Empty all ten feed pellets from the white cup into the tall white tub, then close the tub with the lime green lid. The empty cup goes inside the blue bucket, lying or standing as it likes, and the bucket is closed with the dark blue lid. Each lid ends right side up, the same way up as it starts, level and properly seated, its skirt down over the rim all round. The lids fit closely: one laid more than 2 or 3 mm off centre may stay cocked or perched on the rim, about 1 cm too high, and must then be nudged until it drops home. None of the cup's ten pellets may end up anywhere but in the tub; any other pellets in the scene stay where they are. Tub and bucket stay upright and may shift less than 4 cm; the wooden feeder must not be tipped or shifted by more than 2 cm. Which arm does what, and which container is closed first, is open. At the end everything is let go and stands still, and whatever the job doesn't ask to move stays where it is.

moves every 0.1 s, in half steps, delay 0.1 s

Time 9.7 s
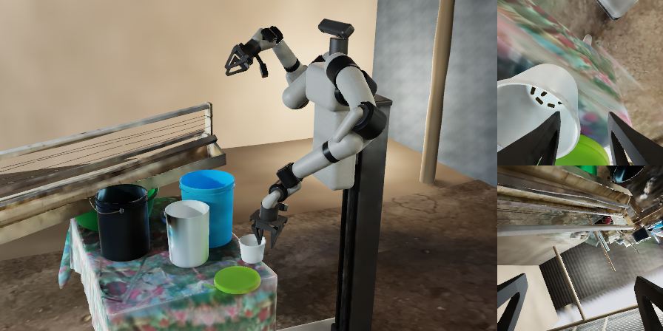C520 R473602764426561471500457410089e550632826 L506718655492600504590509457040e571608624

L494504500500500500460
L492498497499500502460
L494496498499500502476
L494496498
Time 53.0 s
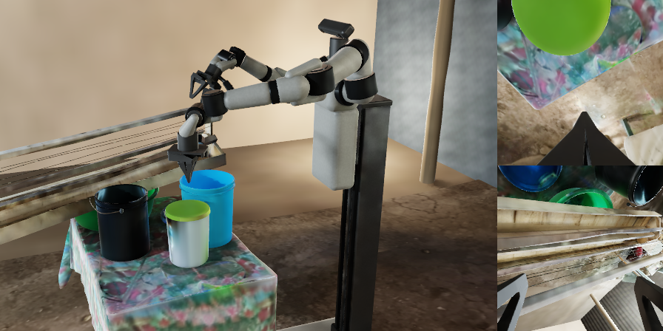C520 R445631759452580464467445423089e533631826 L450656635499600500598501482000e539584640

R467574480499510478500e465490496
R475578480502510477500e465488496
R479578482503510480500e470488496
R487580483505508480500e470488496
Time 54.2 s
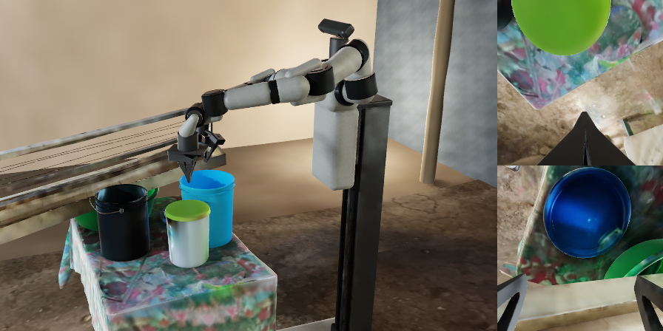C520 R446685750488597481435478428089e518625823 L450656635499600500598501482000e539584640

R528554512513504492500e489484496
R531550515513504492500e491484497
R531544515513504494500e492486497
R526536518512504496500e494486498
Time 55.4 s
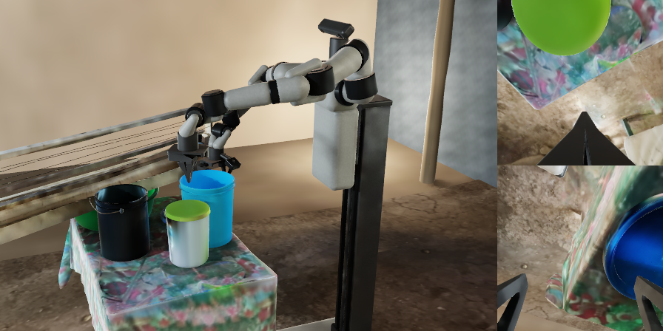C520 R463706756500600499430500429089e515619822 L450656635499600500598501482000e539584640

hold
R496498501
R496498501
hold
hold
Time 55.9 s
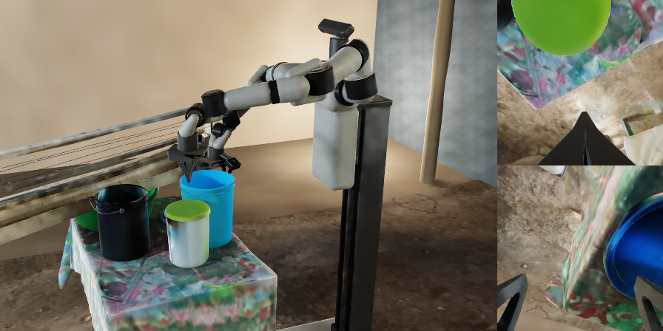C520 R463706756500600499430499429089e515620822 L450656635499600500598501482000e539584640

hold
R480522497501500498460
R462542493501500498460
R463546485499500497467
R473536480499500497488
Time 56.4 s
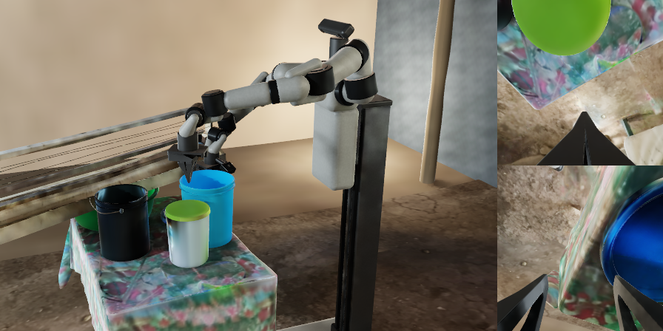C520 R458711757499600501429500429048e515627820 L450656635499600500598501482000e539584640

R478530484
R488528487
R491522488
R493518491
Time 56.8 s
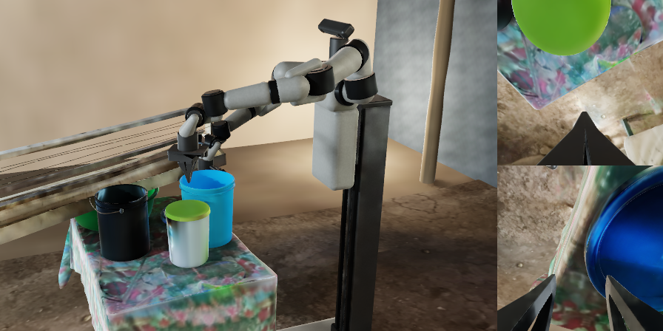C520 R453717755499600500429500430041e515635816 L450656635499600500598501482000e539584640

R494514494
R496514492
R496514492
R496514492
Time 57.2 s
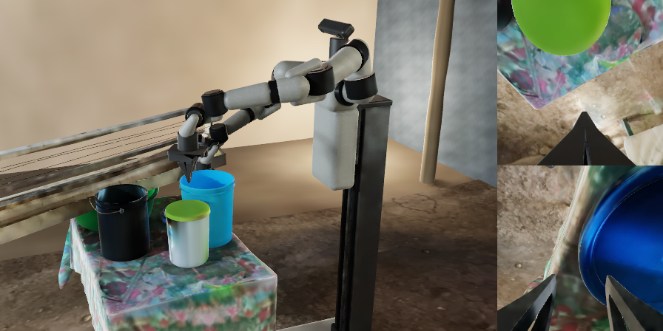C520 R451720755499600501429500430041e514638813 L450656635499600500598501482000e539584640

R496512492
R500506494
R503502492
R504502495
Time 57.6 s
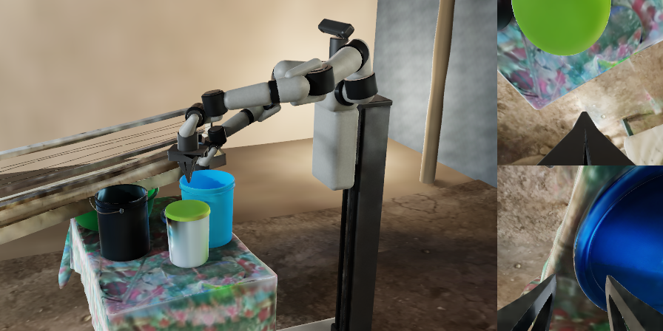C520 R450722755499600501428500430041e514639812 L450656635499600500598501482000e539584640

R504502495
R504502495
R504502495
R504500495
hold
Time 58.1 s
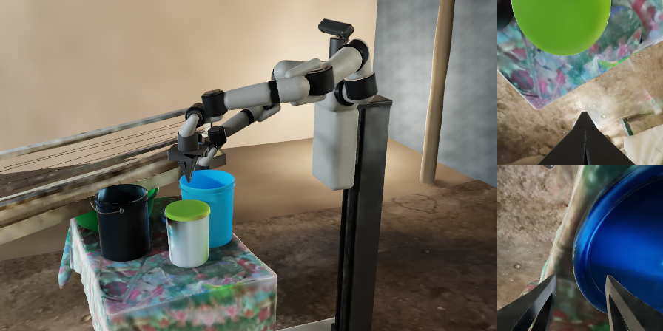C520 R450722754500600500429500430041e514639812 L450656635499600500598501482000e539584640

hold
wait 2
R500506500
R497512501
R497514503
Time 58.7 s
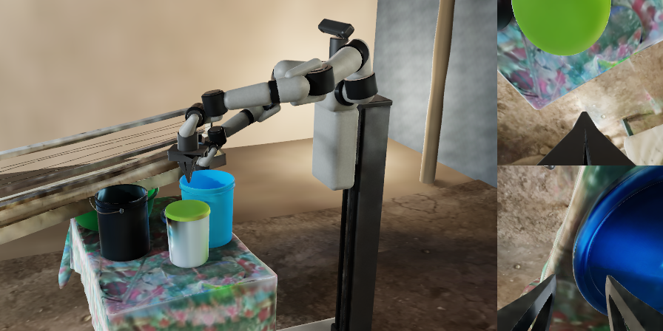C520 R450722754500600500429501429041e514640812 L450656635499600500598501482000e539584640

R497514503
R497514501
R497512501
R497512501
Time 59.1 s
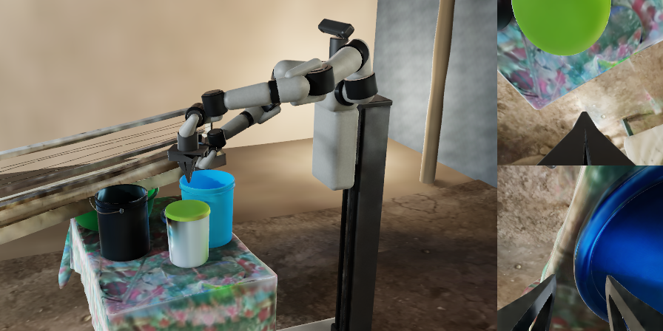C520 R450725755501600501429501429041e514641811 L450656635499600500598501482000e539584640

R497514503
R497514501
R498514499
R498516499
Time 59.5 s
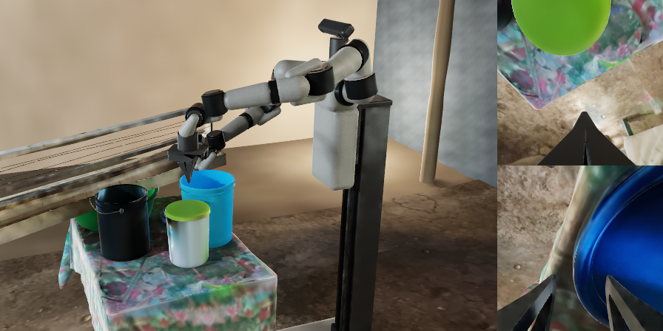C520 R449727755501600501429501430041e514642810 L450656635499600500598501482000e539584640

R500514500
R500514500
R498516499
R500516500
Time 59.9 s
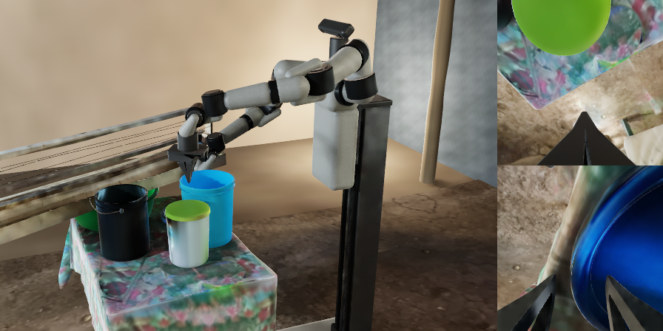C520 R449729755501600501429501429041e514643809 L450656635499600500598501482000e539584640

R501514498
R504518501
R500500500
R500500500
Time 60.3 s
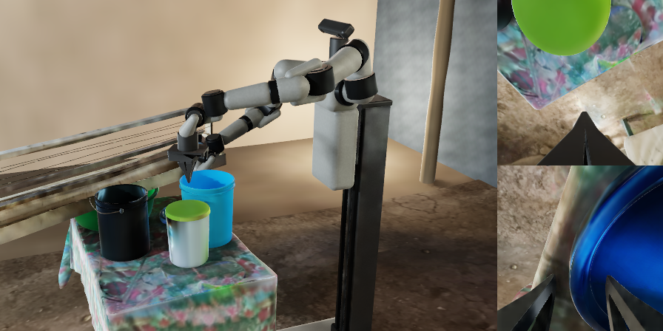C520 R448730754499600501429500429041e513644808 L450656635499600500598501482000e539584640

hold
R501504503
R504504501500500500460
R504504501500500500460
R502502501500500500473
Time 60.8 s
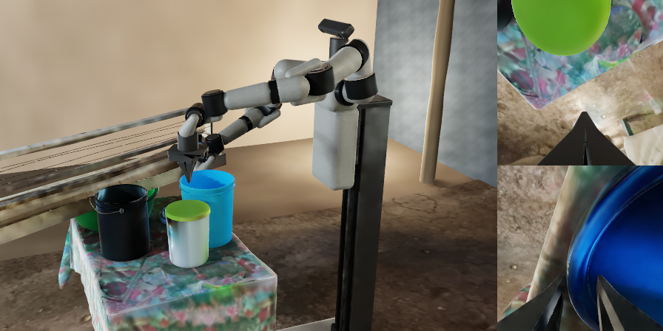C520 R448730754499600500429500429024e513644808 L450656635499600500598501482000e539584640

R503502503500500500479
R502502501500500500479
R502502501500500500479
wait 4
R534476506
R566450511500502500490
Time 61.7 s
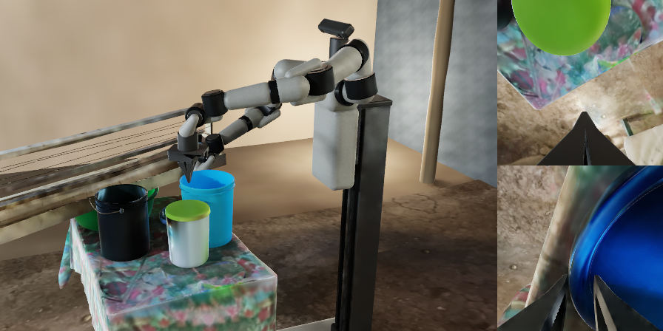C520 R449729754499600500430500429021e514642809 L450656635499600500598501482000e539584640

R581434523503504499490
R578432532504506499490
R570422529503508499490
R561414530503508499490
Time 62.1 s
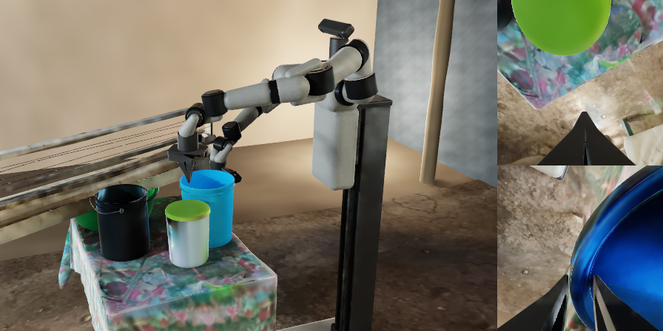C520 R467717755502600499427501431021e517628820 L450656635499600500598501482000e539584640

R540404529503506499490
R524394528501506498490
R494384521498508499490
R470376513496508499490
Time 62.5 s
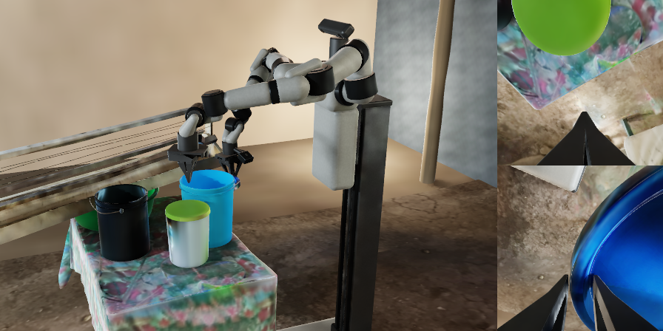C520 R479700760508600497423505436020e515601824 L450656635499600500598501482000e539584640

R441376492495504502490
R445386480497502497490
R450418461
R457444442500496500490
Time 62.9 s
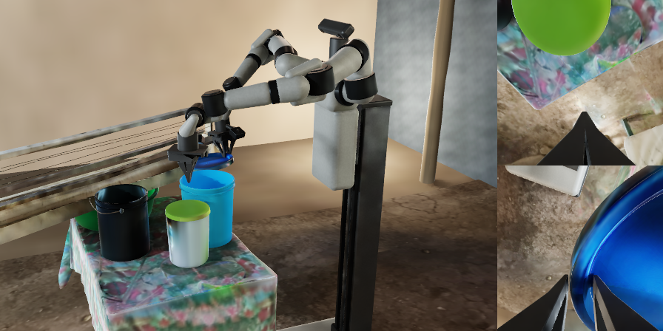C520 R471678758512599495421506439020e516587822 L450656635499600500598501482000e539584640

R470462434501496498490
R476470430504496501490
R481474423505494504490e453562464
R485476416503492503490e448542450
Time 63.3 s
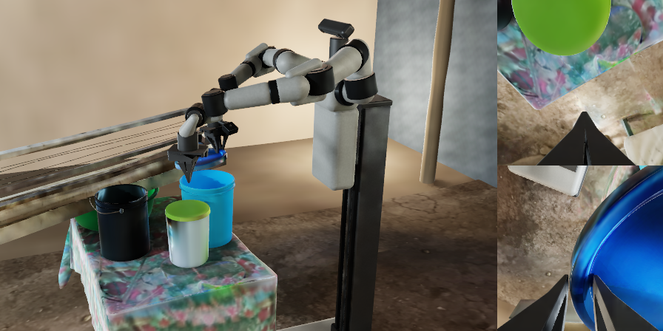C520 R467673747514599499423510437020e510600820 L450656635499600500598501482000e539584640

R479470446502494507490
R479468446502496507490
R489480441507496505490
R498480423505492504490e454506439
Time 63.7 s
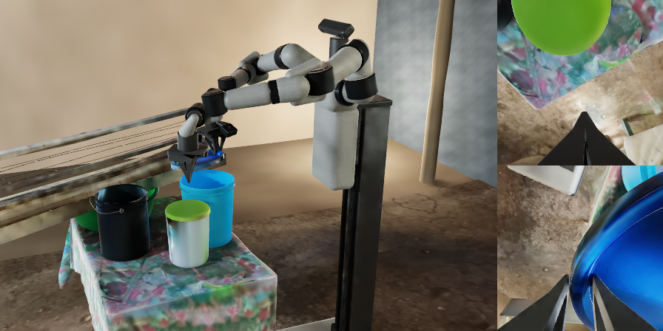C520 R465670736513599504425512435020e503606813 L450656635499600500598501482000e539584640

R495478443502494505490e467476454
R481472457503496510490
R480474461501498509490
R495484460503496503490
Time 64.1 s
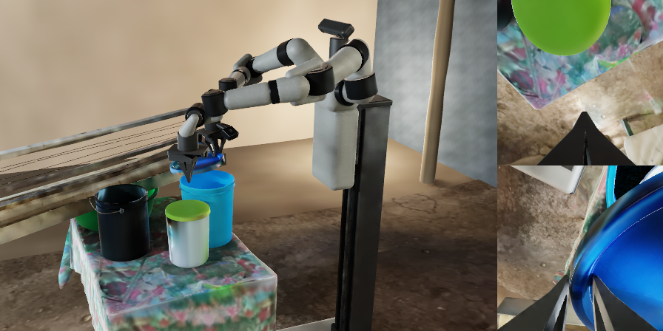C520 R465668726511599507427513432020e497606804 L450656635499600500598501482000e539584640

R497488467e481470465
R492486474503498503490e485458469
R487480476500498506490
R487480476
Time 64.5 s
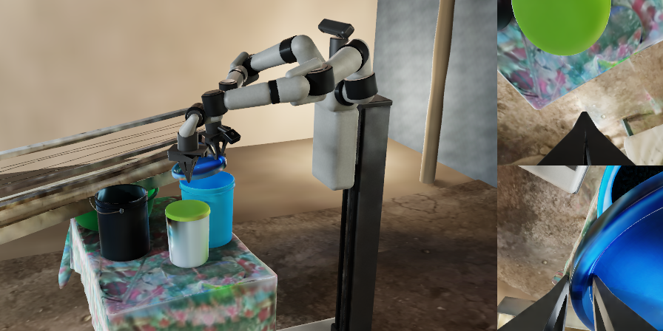C520 R466668721511599511429516431020e493603798 L450656635499600500598501482000e539584640

R492488480501500504490e491472478
R492488482e492464476
R492482480501498504490
R489482483
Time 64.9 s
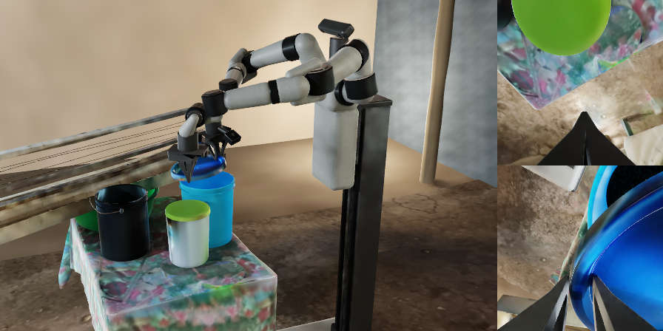C520 R466667718510599512430516431020e492600795 L450656635499600500598501482000e539584640

R492490493
R493492495
R492492497
R492492497
R492492497
R497494497
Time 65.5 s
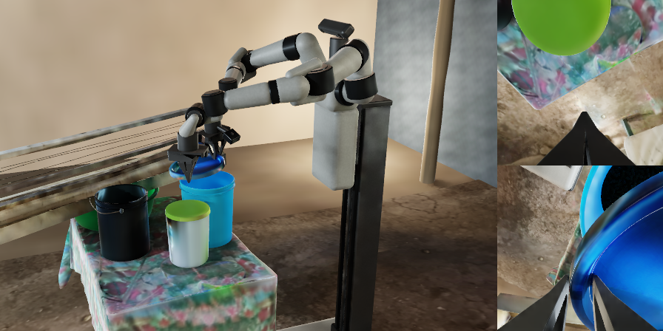C520 R465666717509599512430515430020e491599793 L450656635499600500598501482000e539584640

R497494497
R498496499
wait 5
R517500481503488499490
R536502464506476500490
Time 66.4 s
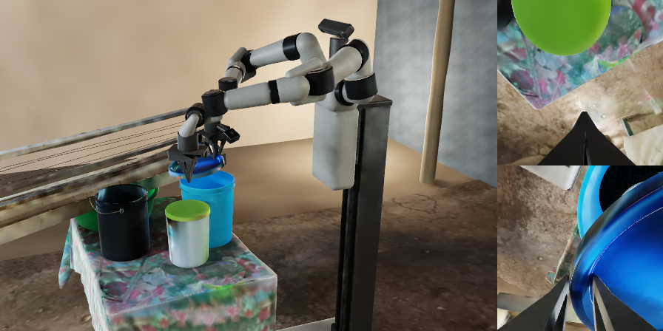C520 R465666716508599512430514430020e491599793 L450656635499600500598501482000e539584640

R537514462506474500490
R528526474503482499490e492480468
R510534491502492501490e497476478
R499532496
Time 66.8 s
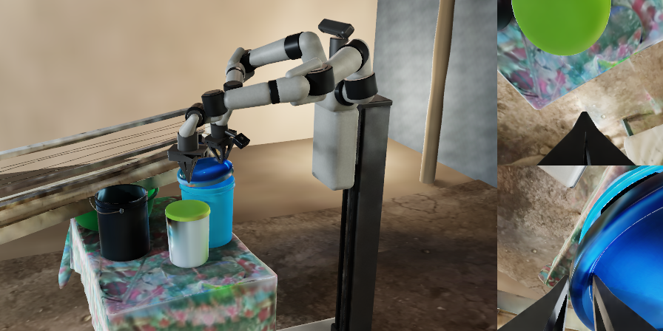C520 R471669711507598516440517422019e489598788 L450656635499600500598501482000e539584640

R503520499
R512514508
R513516511495500502490e508476507
R509520512492500506490e509474510
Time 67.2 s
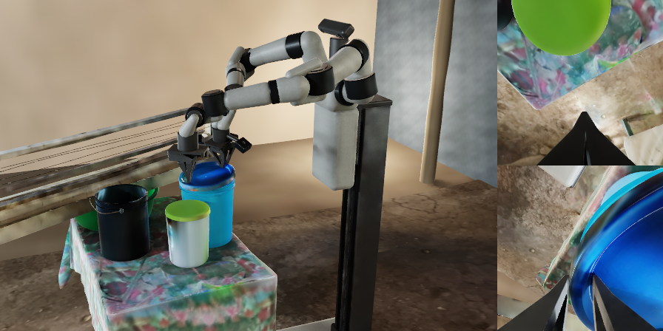C520 R472672710505599515441515421019e490597787 L450656635499600500598501482000e539584640

R504520512494502506490
R504526508491500507490
R504528506488500509490
R506532508488500509490
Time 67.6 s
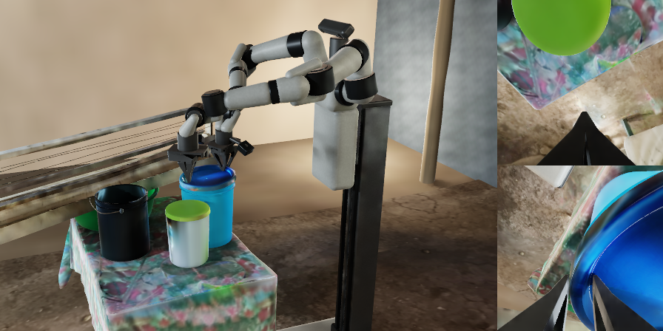C520 R472676711500600508440507420019e491594789 L450656635499600500598501482000e539584640

R504522508494502504517
R504510506499500502517
R503504503500500500515
R505506504
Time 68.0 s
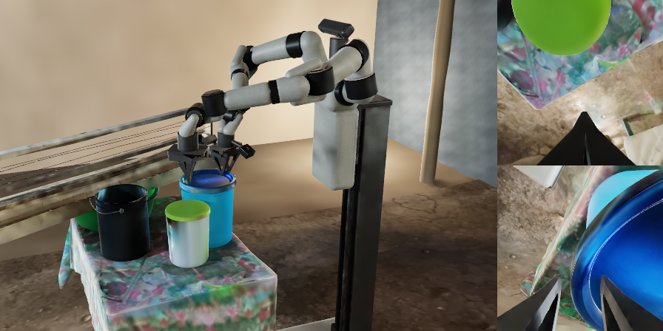C520 R473678712497600504440501420034e492596791 L450656635499600500598501482000e539584640

R505506504
R503506503
R503506503
R502476505
R500448506
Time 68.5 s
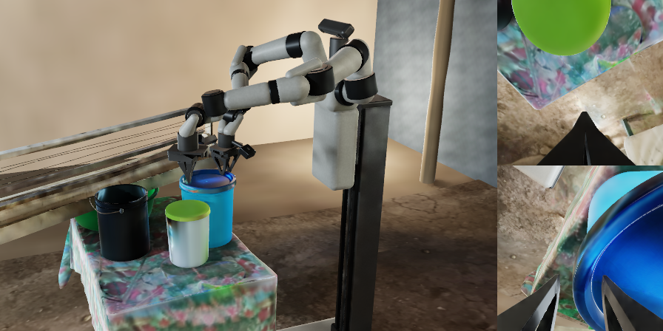C520 R473678712497600504440502420035e492595792 L450656635499600500598501482000e539584640

R497444531
R494452553
R498472554
R497480556
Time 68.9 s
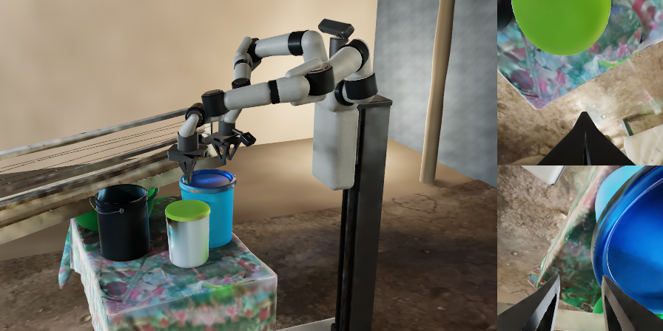C520 R473669719496600504440501420035e497589798 L450656635499600500598501482000e539584640

R501478562
R500478566
R496486545
R501462545
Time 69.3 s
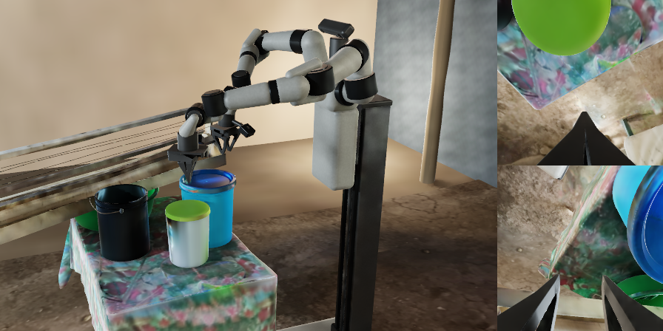C520 R472666731496600505439502421035e506582807 L450656635499600500598501482000e539584640

R503434556
R496446545
R491476520e522476504
R504498499e500490494
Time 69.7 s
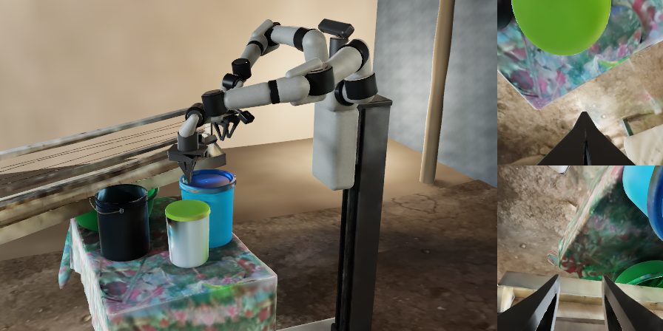C520 R472657739496600505439501421035e515576813 L450656635499600500598501482000e539584640

R502498494
R496494492
R496496492
R499498496
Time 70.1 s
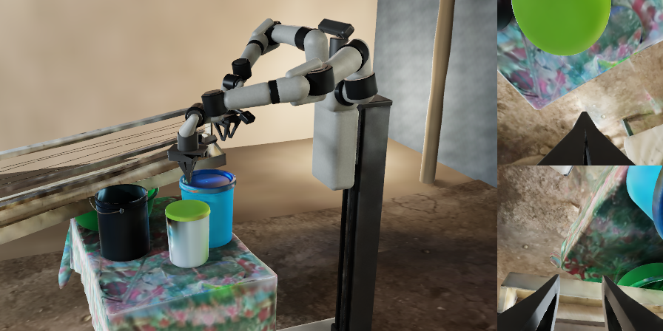C520 R473657739497600505439502421035e515575812 L450656635499600500598501482000e539584640

hold
hold
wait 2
L499500502500500500536
L499500502500500500536
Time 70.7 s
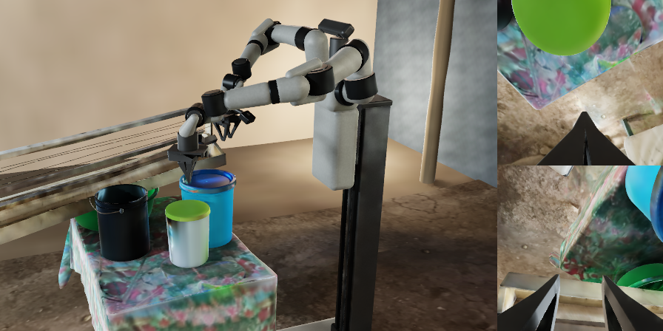C520 R473657739497600505439502421035e515575812 L450656635499600500598501482004e539584640

L500500500500500500528
L501500498500500500508
hold
hold
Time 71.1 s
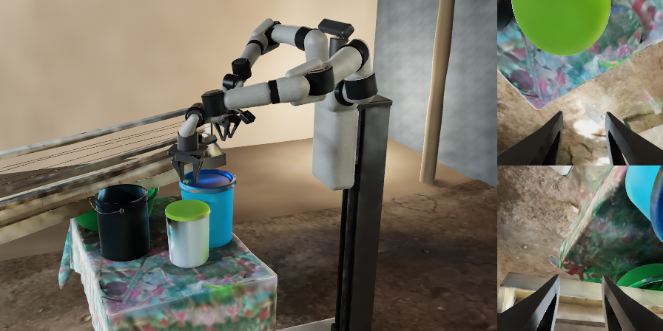C520 R473657739497600505439502421035e515575812 L450656635499600500598501482036e539584640

hold
hold
hold
hold
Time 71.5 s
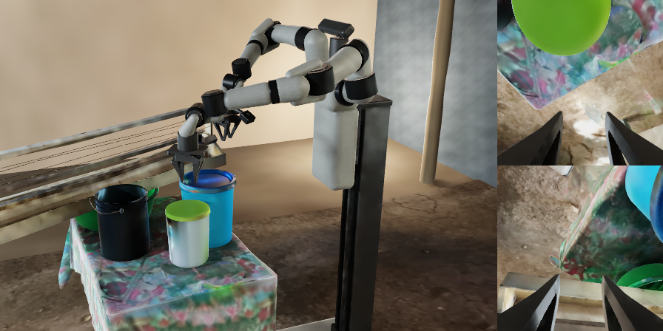C520 R473657739497600505439502421035e515575812 L450656635499600500598501482036e539584640

hold
hold
hold
hold
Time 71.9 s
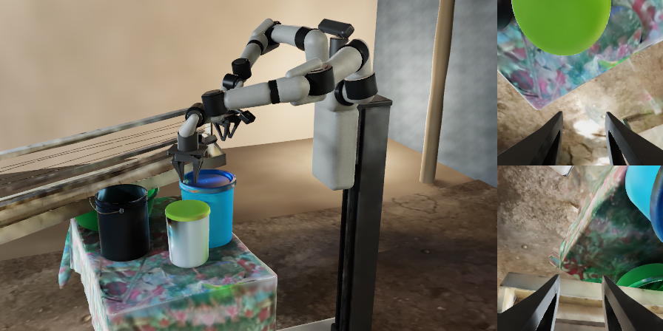C520 R473657739497600505439502421035e515575812 L450656635499600500598501482036e539584640

hold
hold
hold
hold
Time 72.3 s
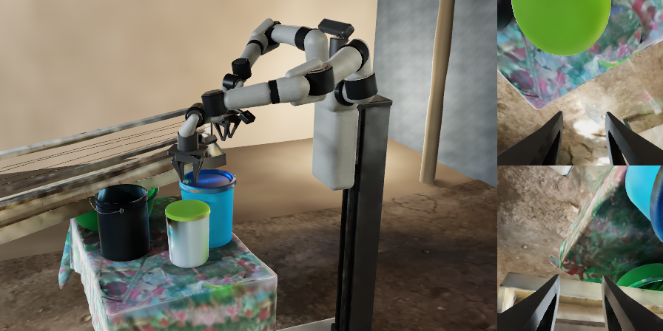C520 R473657739497600505439502421035e515575812 L450656635499600500598501482036e539584640

done
